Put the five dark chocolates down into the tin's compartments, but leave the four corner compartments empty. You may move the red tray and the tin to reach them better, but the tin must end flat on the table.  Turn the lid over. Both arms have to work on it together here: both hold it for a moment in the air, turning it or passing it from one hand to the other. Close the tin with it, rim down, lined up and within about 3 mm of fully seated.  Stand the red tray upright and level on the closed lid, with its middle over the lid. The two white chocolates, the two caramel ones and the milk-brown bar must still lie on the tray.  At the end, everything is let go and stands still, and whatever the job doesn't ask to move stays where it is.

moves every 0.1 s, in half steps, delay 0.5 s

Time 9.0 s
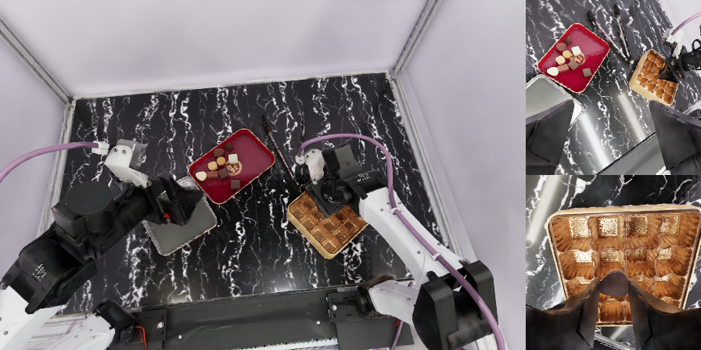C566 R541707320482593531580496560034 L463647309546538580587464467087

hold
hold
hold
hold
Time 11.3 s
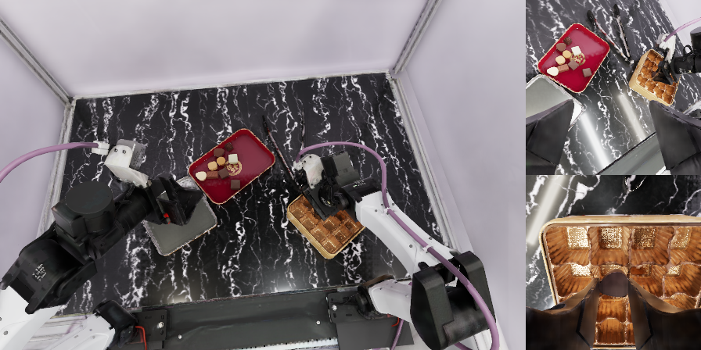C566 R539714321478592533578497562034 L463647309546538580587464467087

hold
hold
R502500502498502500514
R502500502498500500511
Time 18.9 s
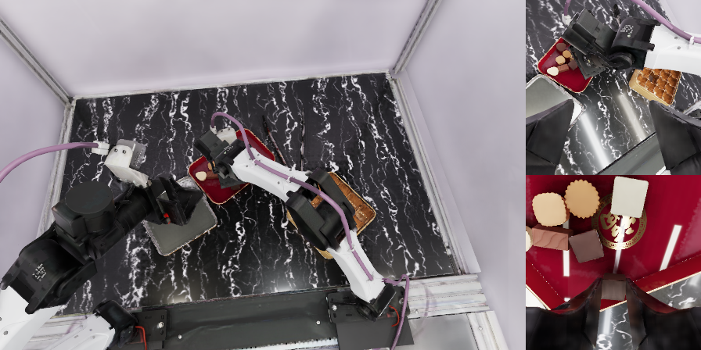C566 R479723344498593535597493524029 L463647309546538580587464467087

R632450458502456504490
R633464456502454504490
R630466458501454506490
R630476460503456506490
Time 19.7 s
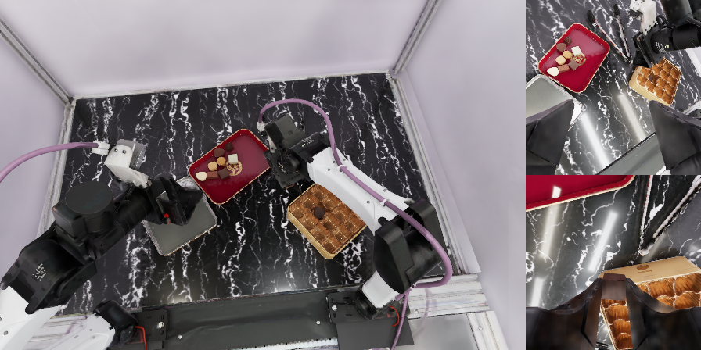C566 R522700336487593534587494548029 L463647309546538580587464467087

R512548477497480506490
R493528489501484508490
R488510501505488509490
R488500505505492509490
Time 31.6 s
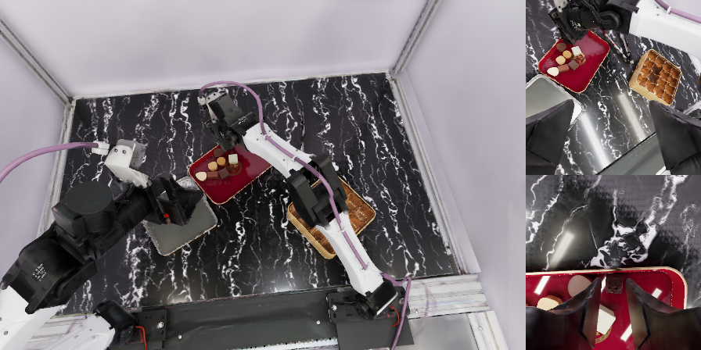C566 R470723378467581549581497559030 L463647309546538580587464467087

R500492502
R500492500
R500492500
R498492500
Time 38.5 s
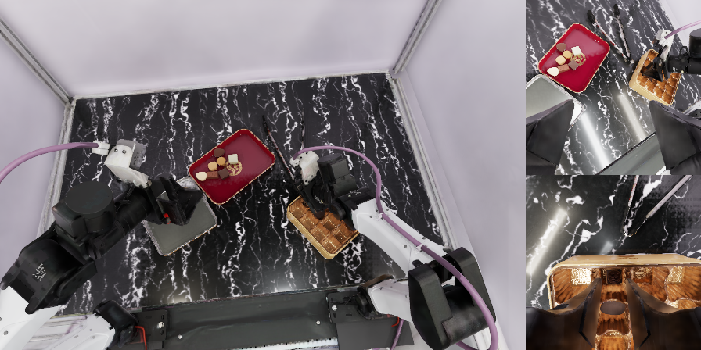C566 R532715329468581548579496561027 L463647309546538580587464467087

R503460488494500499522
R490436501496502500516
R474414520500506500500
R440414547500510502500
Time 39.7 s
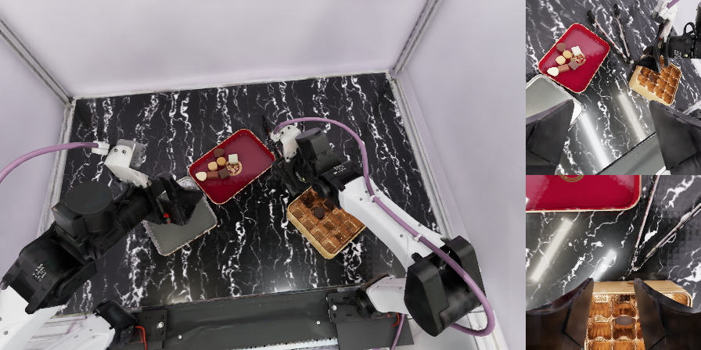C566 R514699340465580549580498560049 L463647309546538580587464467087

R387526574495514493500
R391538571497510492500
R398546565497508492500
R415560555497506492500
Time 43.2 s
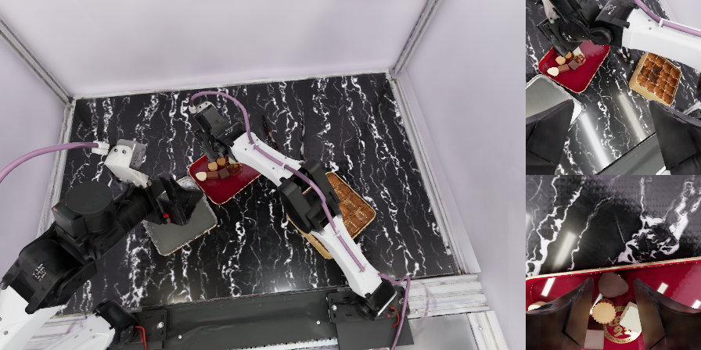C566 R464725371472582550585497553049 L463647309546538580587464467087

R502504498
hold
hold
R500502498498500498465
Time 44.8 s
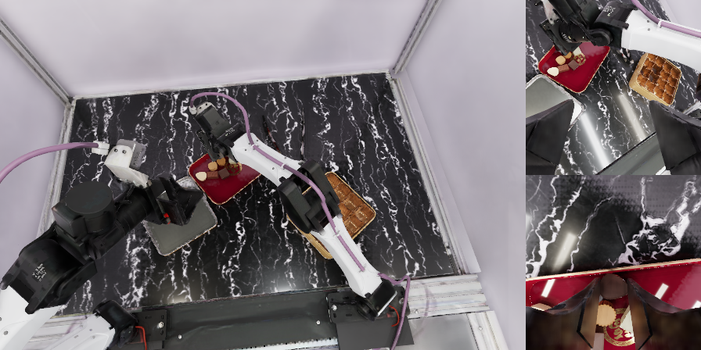C566 R464725371472582550585497553033 L463647309546538580587464467087

R622354461517490512490
R622382457515488511490
R623410451513486507490
R623430447511484507490
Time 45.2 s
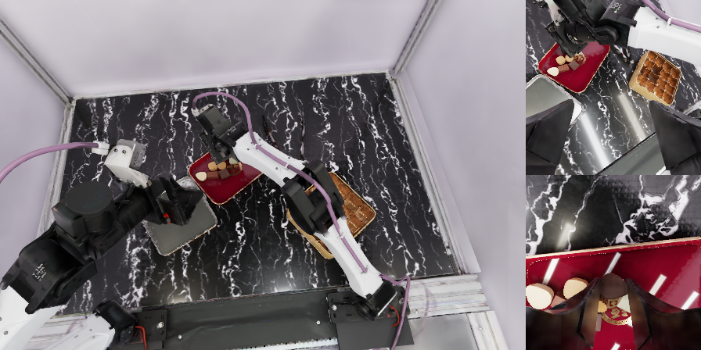C566 R472720364475586544584496554033 L463647309546538580587464467087

R624440443512484505490
R626444443511482507490
R624448443514482505490
R623464445514482505490
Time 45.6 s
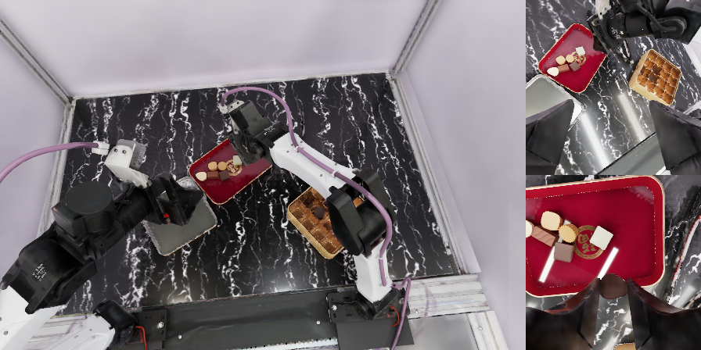C566 R494705356473584546584497554033 L463647309546538580587464467087

R624480443512482505490
R605504451510484503490
R586520460510486503490
R545532474506486503490
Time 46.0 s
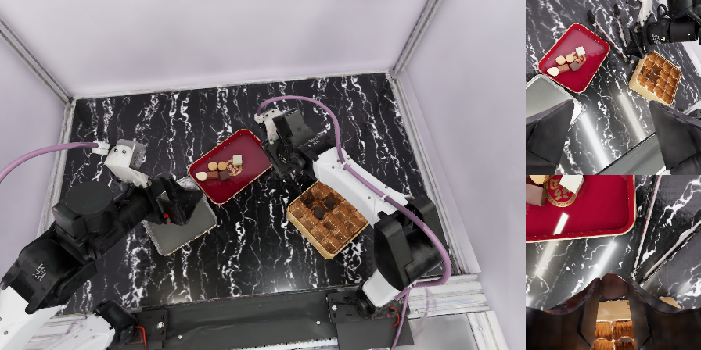C566 R517700346472584546583497556033 L463647309546538580587464467087

R515534485506486503490
R494512499510486505490
R489496509512488505490
R491488511510492505490
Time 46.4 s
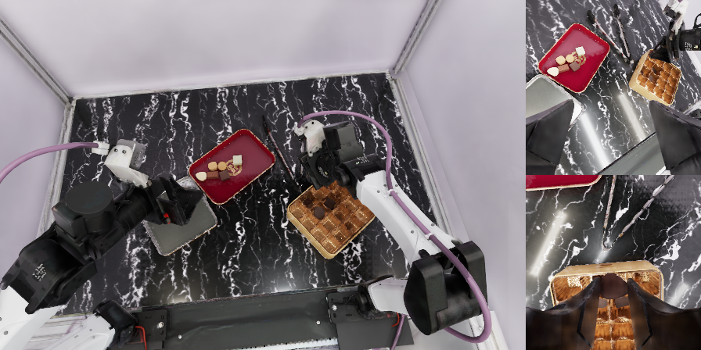C566 R538702338471583548583497556033 L463647309546538580587464467087

R491484511510492505490
R493486507508494505490
R491486505506494505490
R494488503506494503490
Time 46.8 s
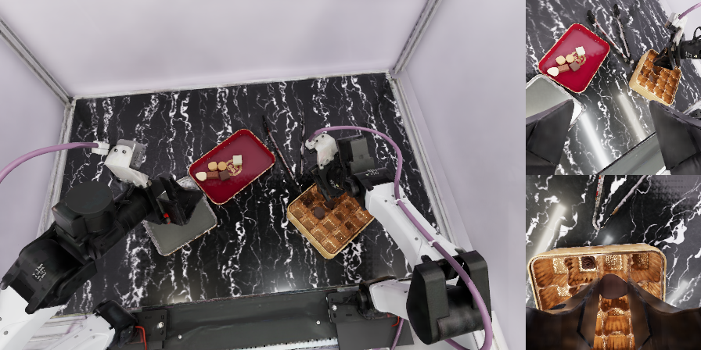C566 R541708334470584546581497558033 L463647309546538580587464467087

R496490502504496502490
R498490502
R500492502
R500494502
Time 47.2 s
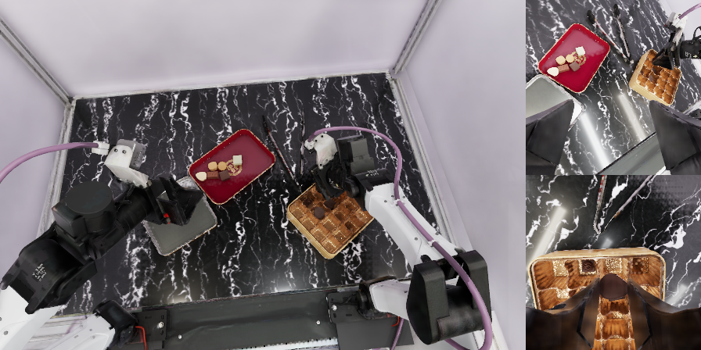C566 R540707335468583547580497560033 L463647309546538580587464467087

hold
hold
hold
R501510506502500500490
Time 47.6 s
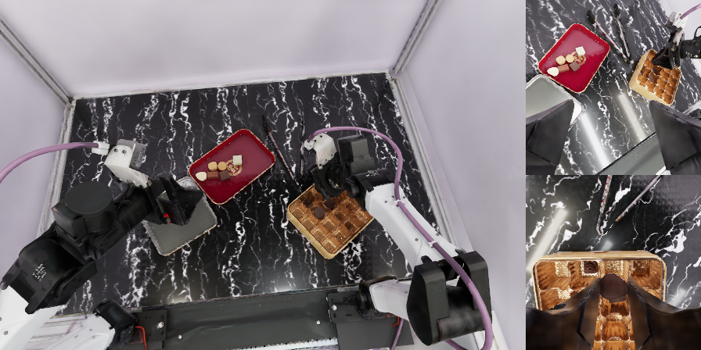C566 R539706336466582547579497561033 L463647309546538580587464467087

R499522508504500502490
R501534508
R500548500
R500550496
R500552496496500500490
R500540496
R500528498
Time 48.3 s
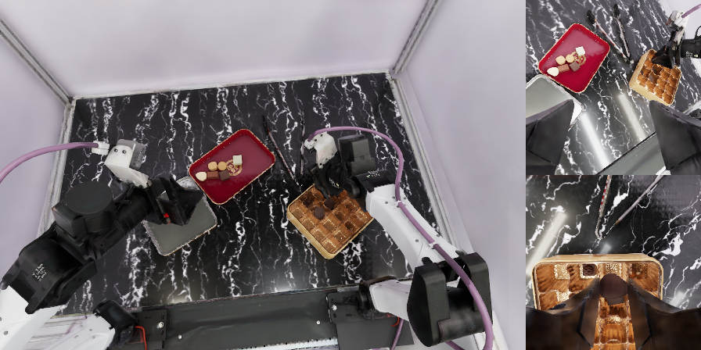C566 R539707337466580549579496561033 L463647309546538580587464467087

R500518498
R500516496
R501518494494500499490
R501518494494500499490
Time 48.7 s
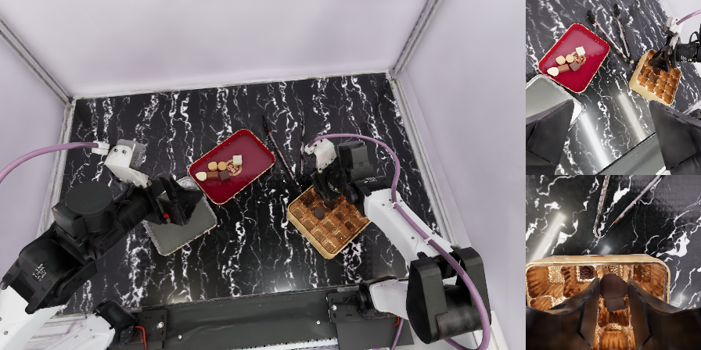C566 R540712336466580549579496561033 L463647309546538580587464467087

R501514494
R500508496
hold
hold
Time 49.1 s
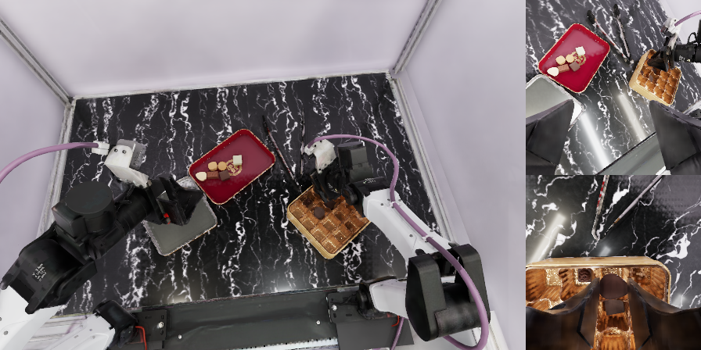C566 R539713337465579550579496561033 L463647309546538580587464467087

hold
R500498500500500500514
R500498500500500500506
R500498500500500500505
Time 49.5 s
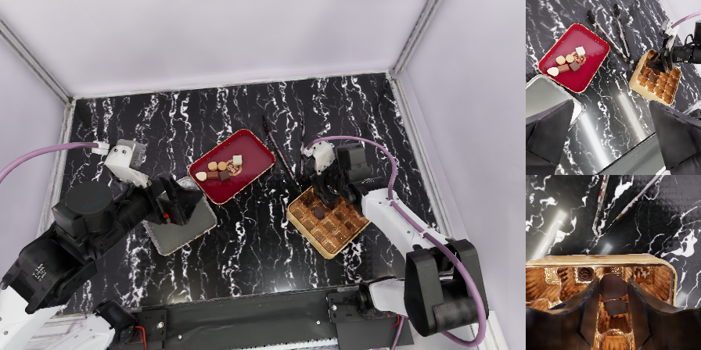C566 R539715336466581548579497561033 L463647309546538580587464467087

hold
hold
hold
hold
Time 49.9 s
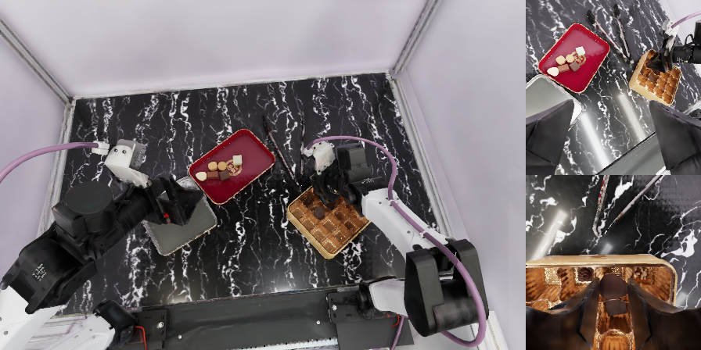C566 R539715336466581548579497561042 L463647309546538580587464467087

R501478494496500500511
R503458490494500497511
R486434499496502500508
R469410515502504500500
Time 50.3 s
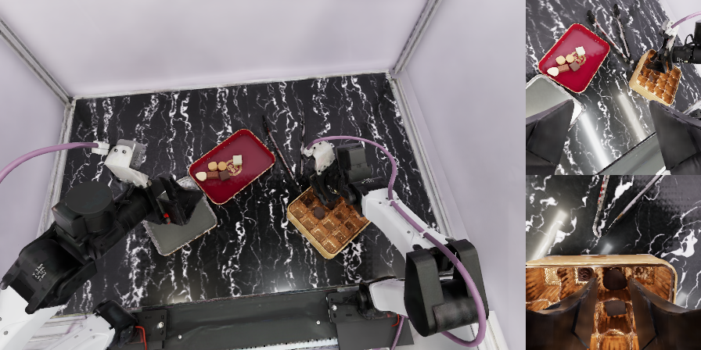C566 R539715336466581548579497561039 L463647309546538580587464467087

R427412528504506500500
R395426527502508498500
R369454526496504496500
R363480528491504493500
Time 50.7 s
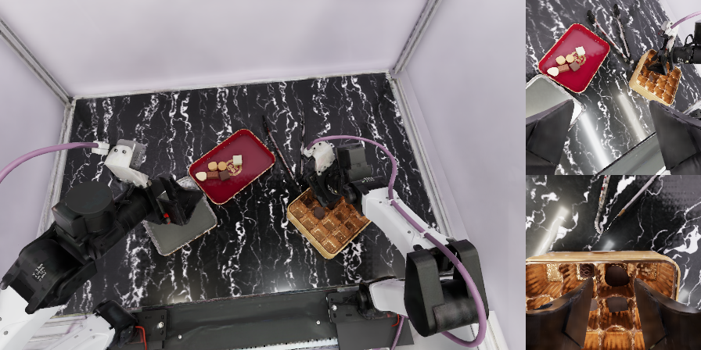C566 R540713335466582545579499561049 L463647309546538580587464467087

R365496532489502489500
R364500534489500487500
R364504534491498487500
R362508534491498487500
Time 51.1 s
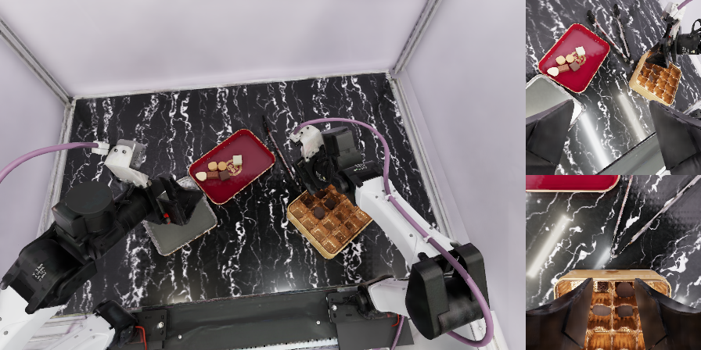C566 R524700340463579548577497564049 L463647309546538580587464467087

R365522532493496487500
R365532530493494487500
R385548526493494489500
R402558521493496489500
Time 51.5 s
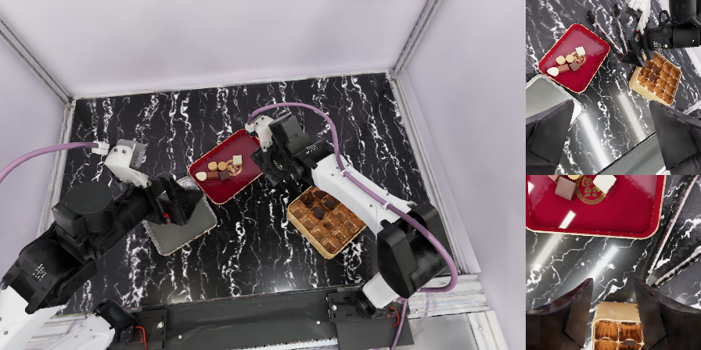C566 R500700345463583541573499569049 L463647309546538580587464467087

R445558511495498490500
R474550504497500492500
R494526497501502494500
R498504500
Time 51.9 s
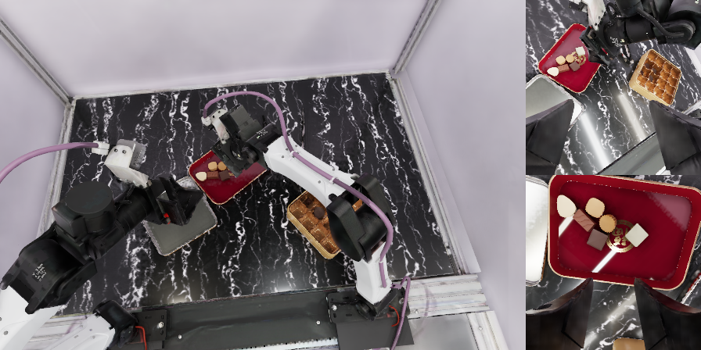C566 R476705352463586536568499574049 L463647309546538580587464467087

hold
hold
R500506500502524498500
R502514500502544498500
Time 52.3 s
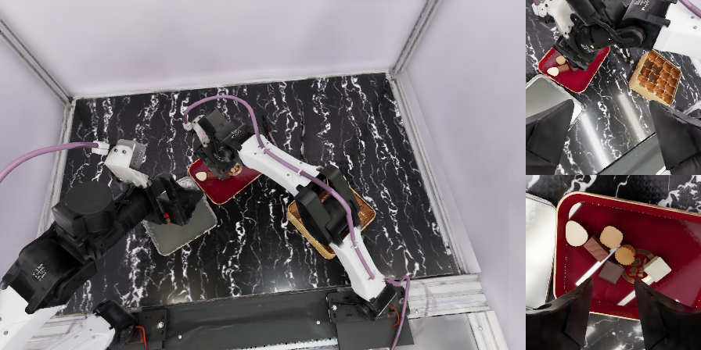C566 R470715353465588532566499575049 L463647309546538580587464467087

R502520496502552498500
R501522494504550498500
R498526498506538499500
R500530504506526501500
R501536506506518499500
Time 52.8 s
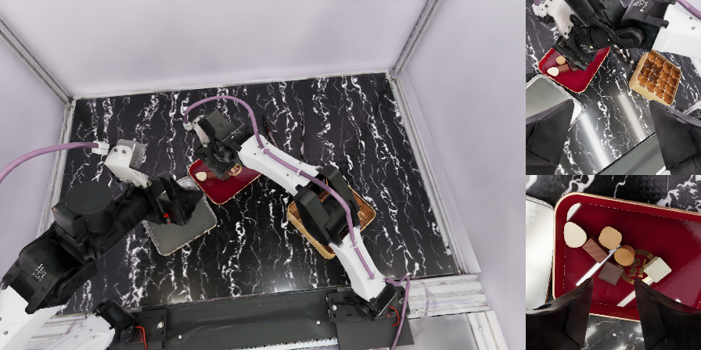C566 R470715353467588534570499571049 L463647309546538580587464467087

R506542505504512498500
R504534504504508496500
R502524504502506496500
R500514504502504496500
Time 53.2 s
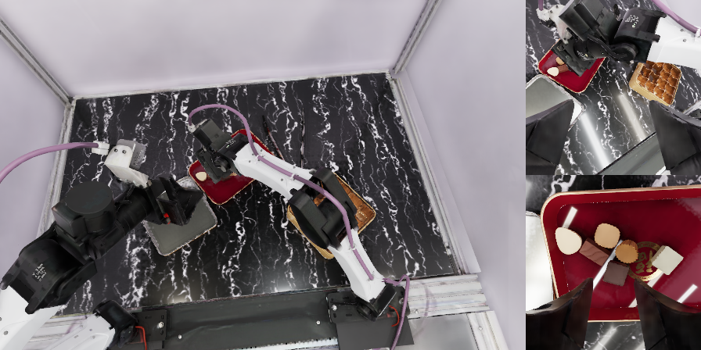C566 R469720350474588539582498557049 L463647309546538580587464467087

R500508504
R500504504
R500504504
R498504504
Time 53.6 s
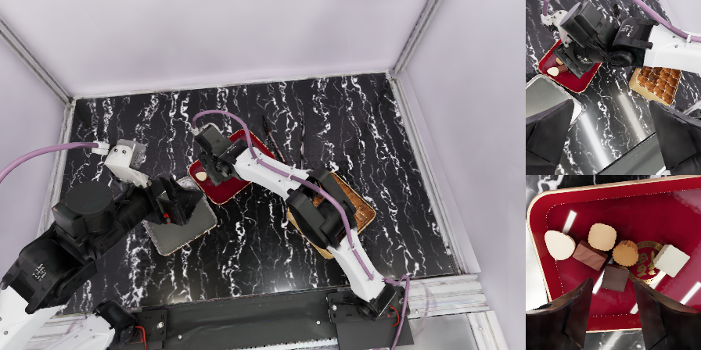C566 R470724351476588540584498555049 L463647309546538580587464467087

R498502502
R496500502
R496494504
R496492504
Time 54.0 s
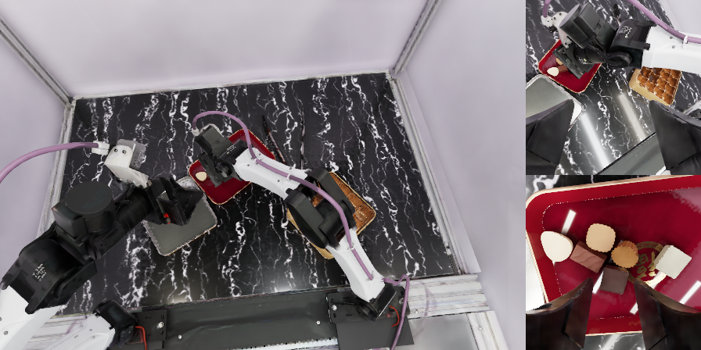C566 R470725351477588540584497554049 L463647309546538580587464467087

R498492504
R496492504
R498494504
R498494502
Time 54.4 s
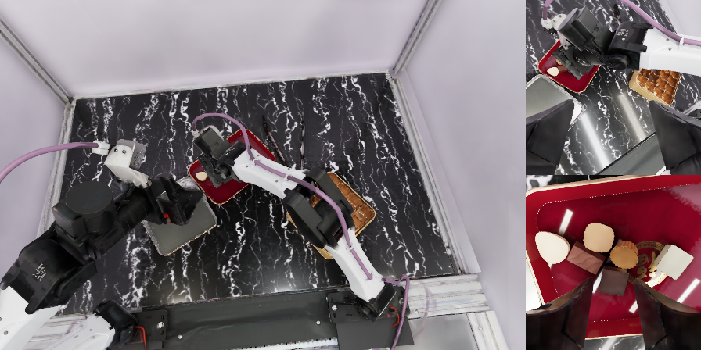C566 R470726350478589541584496553049 L463647309546538580587464467087

hold
hold
hold
R500500500500500502465
R500500500500500502465
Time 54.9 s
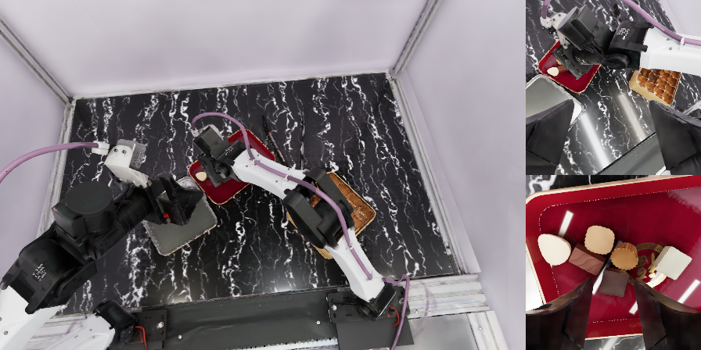C566 R470725351478588542584496553049 L463647309546538580587464467087

R500500500500500500474
R502502498500500500487
R502502498500500500487
R502502498500500500487
R506478497
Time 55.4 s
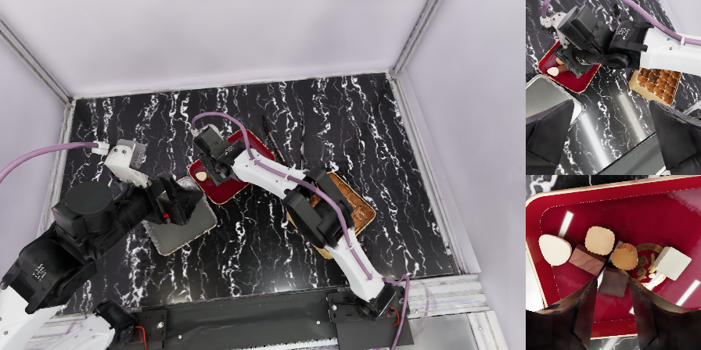C566 R469725351478588542584496553028 L463647309546538580587464467087

R509456493496500498490
R527428486498498498490
R546398482500496500490
R583380469504494502490
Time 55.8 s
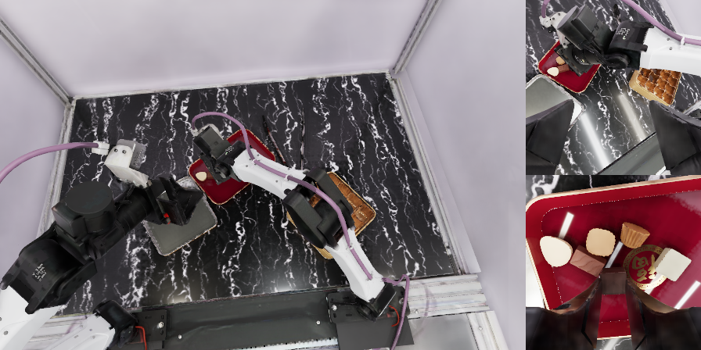C566 R469725351477588542585496553028 L463647309546538580587464467087

R615374454504490504490
R648396445502490502490
R656418446500488500490
R656444440498486498490
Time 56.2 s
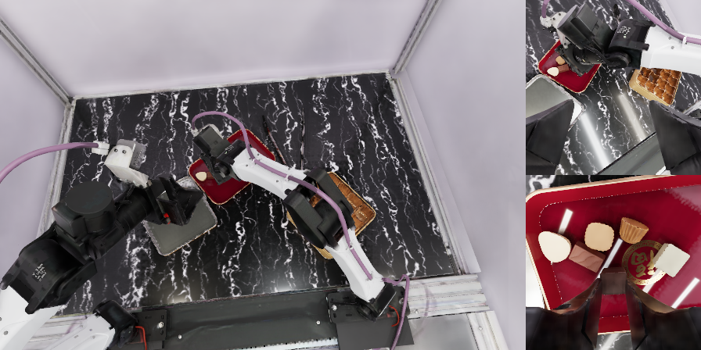C566 R471722350479589541584496553028 L463647309546538580587464467087

R652460435496484496490
R653472429496482496490
R653476427496480496490
R654484423496478496490
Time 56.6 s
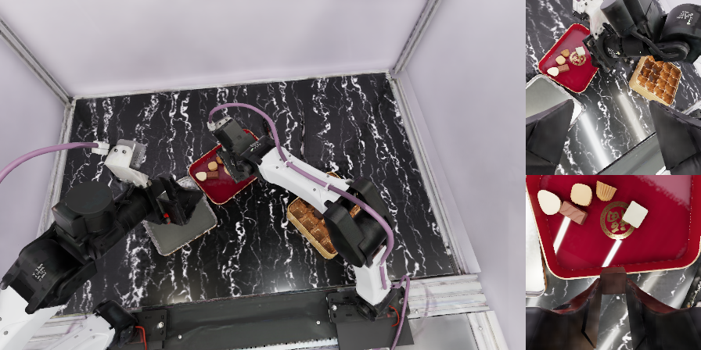C566 R490704343476587543584497554028 L463647309546538580587464467087

R652490423496476496490
R647504425498476498490
R645514427498476498490
R625536433494482499490
